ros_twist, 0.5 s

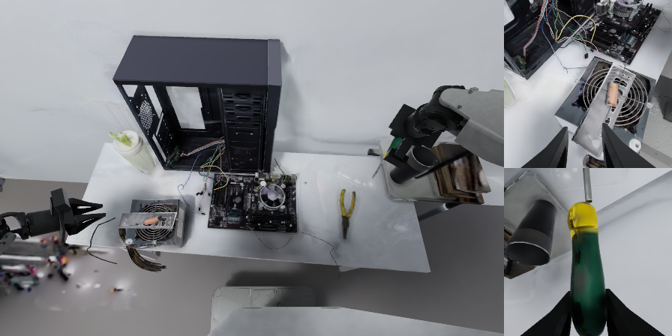R 535 -343 309, 33 -22 -92, 59 81 2, 27. L 357 474 206, 40 -71 -57, -87 -49 0, 28. Base. Head 0 64. Camera 160 62 864, 45 0 -89, 0 -100 0

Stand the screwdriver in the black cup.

right_twist: {linear: {x: 0.007, y: -0.028, z: 0.023}, angular: {x: -0.12, y: -0.11, z: 0.08}}
right_gripper: {position: 0.000}
left_twist: {linear: {x: 0.000, y: 0.012, z: 0.010}, angular: {x: 0.02, y: 0.00, z: 0.04}}
left_gripper: {position: 0.029}
cmd_vel: {linear: {x: 0.000, y: 0.000}, angular: {z: -0.002}}
head: {pan: 0.00, tilt: 0.00}
